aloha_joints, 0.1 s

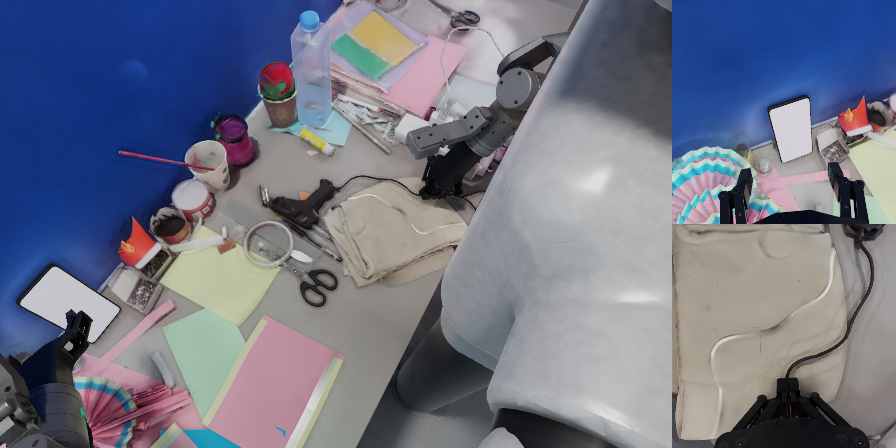R joints -42 66 -20 -120 24 24 6, 183 -206 23, 30 41 -86, 81 -59 0, 2. L joints 9 25 -18 -117 -10 57 -33, 456 329 217, 77 -22 -61, -26 -96 2, 72. Camera 99 248 763, 23 -38 -90, -85 -52 0
[0.156, 0.443, -0.312, -2.041, -0.170, 0.999, -0.584, 1.00, -0.727, 1.144, -0.353, -2.089, 0.416, 0.416, 0.108, 0.03]

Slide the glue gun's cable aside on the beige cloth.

[0.156, 0.443, -0.312, -2.041, -0.170, 0.999, -0.584, 1.00, -0.724, 1.159, -0.338, -2.064, 0.428, 0.396, 0.127, 0.00]
